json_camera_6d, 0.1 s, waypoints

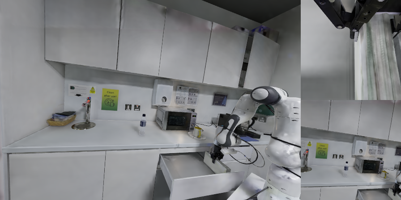R 601 570 871, -11 99 10, 97 9 23, 46. Camera 466, 11 -99 -10
{"arm": {"position": [0.601, 0.570, 0.871], "rotation": [-0.222, -0.118, 0.968, 0.969, 0.085, 0.232], "gripper": 0.046}}

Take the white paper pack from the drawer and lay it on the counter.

{"arm": {"position": [0.608, 0.512, 0.856], "rotation": [-0.223, -0.124, 0.967, 0.968, 0.088, 0.234], "gripper": 0.006}}
